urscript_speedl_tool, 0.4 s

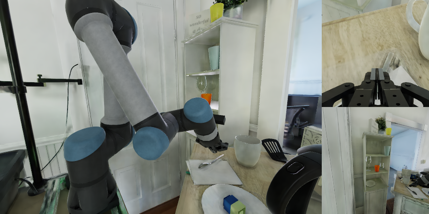R 218 295 518, 41 75 52, 78 1 -62, 1. Camera 434, -1 18 98, 100 4 0

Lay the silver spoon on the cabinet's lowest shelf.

speedl(in_tool([-0.010, 0.001, 0.017, -0.28, 0.01, 0.32]), a=5)
rq_move(171)
